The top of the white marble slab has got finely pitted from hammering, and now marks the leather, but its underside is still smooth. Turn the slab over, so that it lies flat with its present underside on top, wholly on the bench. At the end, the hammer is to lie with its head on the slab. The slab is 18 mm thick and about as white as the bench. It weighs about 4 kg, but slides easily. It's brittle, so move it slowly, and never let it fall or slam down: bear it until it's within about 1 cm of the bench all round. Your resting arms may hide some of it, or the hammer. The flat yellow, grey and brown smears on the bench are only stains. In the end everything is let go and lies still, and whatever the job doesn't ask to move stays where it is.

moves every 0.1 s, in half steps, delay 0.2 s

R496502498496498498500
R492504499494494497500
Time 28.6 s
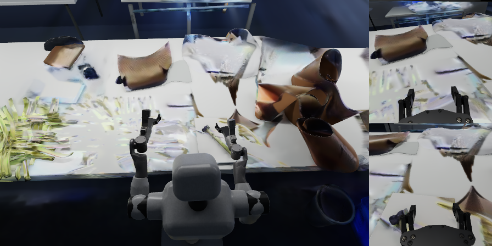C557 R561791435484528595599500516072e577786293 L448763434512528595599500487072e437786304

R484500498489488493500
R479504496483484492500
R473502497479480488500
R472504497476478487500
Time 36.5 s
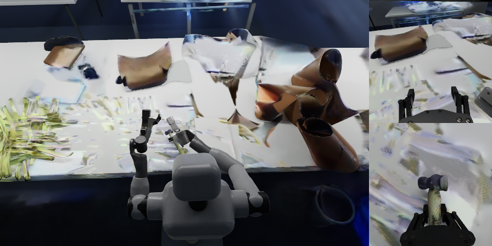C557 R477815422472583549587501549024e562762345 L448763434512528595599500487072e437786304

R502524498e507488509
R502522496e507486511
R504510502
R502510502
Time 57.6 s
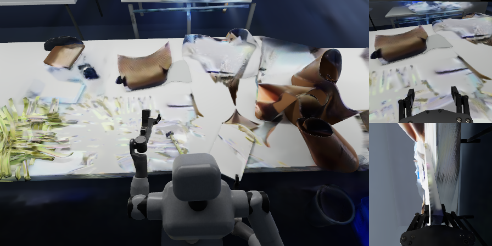C557 R579820355522508597500600492020e593760242 L448763434512528595599500487072e437786304

R497478508508498499490
R497480508506500499490
R499482508
R499486506
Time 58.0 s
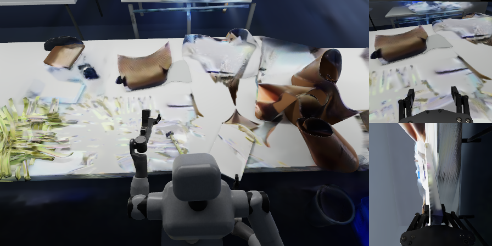C557 R579819355522507597500600493020e593760242 L448763434512528595599500487072e437786304

R498494504
R500496502
R500496502
R500496502
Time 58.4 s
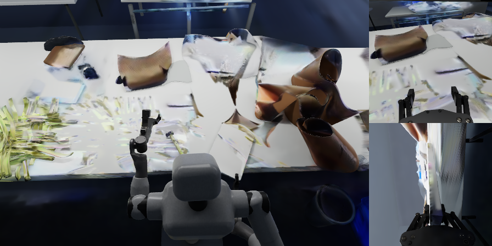C557 R579818356522505597500600494018e594760242 L448763434512528595599500487072e437786304

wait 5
R504496502500498498490
R510494501500496496490
R512492501497496494490
R512492501
R518488502497496494490
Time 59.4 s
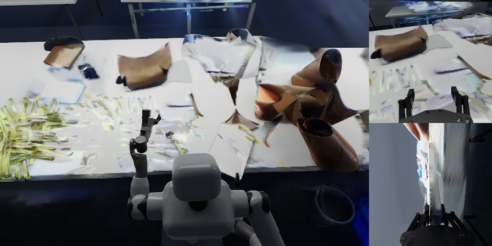C557 R580817357520505598502600494018e596758242 L448763434512528595599500487072e437786304

R527484503495494492490
R533482506495492491490
R537480506495492491490
R541480507497492490490
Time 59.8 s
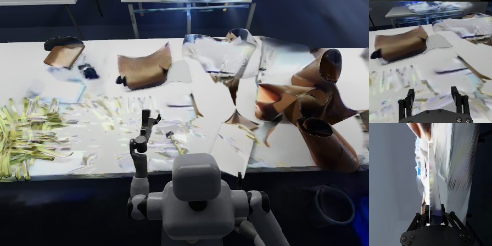C557 R584814358516507598507599492018e601754242 L448763434512528595599500487072e437786304

R541482507497492488490
R543482509497492488490
R543482509497492490490
R544482511497492490490
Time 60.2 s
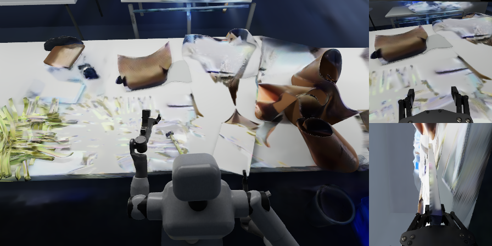C557 R591810359510508599514599491018e609748244 L448763434512528595599500487072e437786304

R544482513497492488490e525468505
R546482513497492488490e521470506
R548484515497494490490
R548484515499494490490
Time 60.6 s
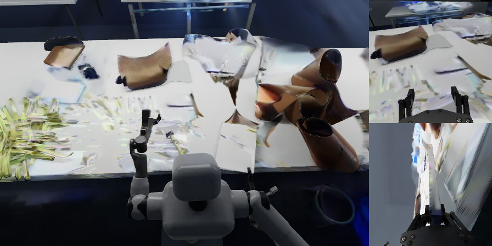C557 R598806362503509600521597490018e615741246 L448763434512528595599500487072e437786304

R548484517499492488490
R550484518499492488490
R550484518499494488490
R550484518501494488490
